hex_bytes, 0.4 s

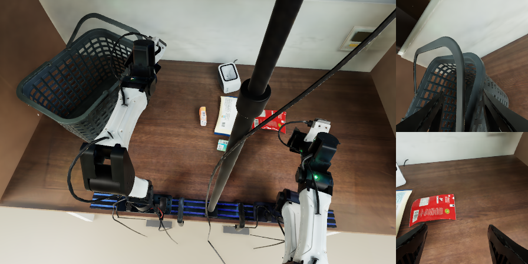R 384 715 409, 26 42 87, 96 1 -29, 65. L -197 584 636, -30 36 88, 73 68 -3, 44. Camera 913, 1 87 50, 100 -1 0

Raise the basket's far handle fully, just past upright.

80080080080080080052289E87D9918727B687488F
